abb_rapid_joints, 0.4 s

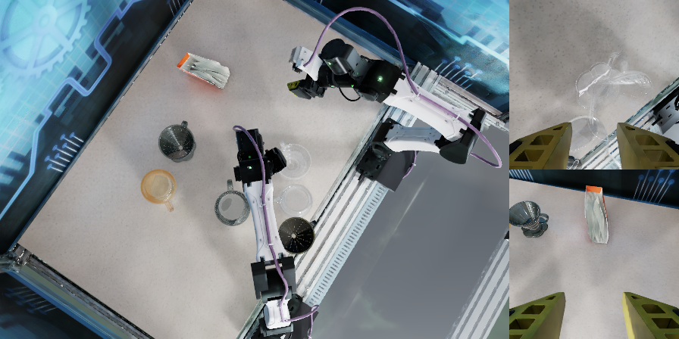R joints 2 63 65 -44 -9 -9, 319 -266 268, 73 19 -66, 26 -97 0, 47. L joints -47 118 104 -63 22 -22, 253 -65 127, -14 -38 -91, -45 -80 40, 38. Camera 191 149 1394, 7 -14 -99, -84 -54 1
T_ROB_R: MoveAbsJ [1.9,62.7,65.2,-44.1,-9.4,-8.7], vmax, fine, tool0;
T_ROB_R: g_MoveTo 47.0;
T_ROB_L: MoveAbsJ [-47.4,118.3,103.7,-63.3,21.7,-21.7], vmax, fine, tool0;
T_ROB_L: g_MoveTo 38.1;

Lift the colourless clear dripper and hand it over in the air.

T_ROB_R: MoveAbsJ [2.0,62.8,65.3,-44.3,-9.3,-8.7], vmax, fine, tool0;
T_ROB_R: g_MoveTo 47.9;
T_ROB_L: MoveAbsJ [-47.4,118.7,104.0,-66.9,22.2,-22.4], vmax, fine, tool0;
T_ROB_L: g_MoveTo 37.6;
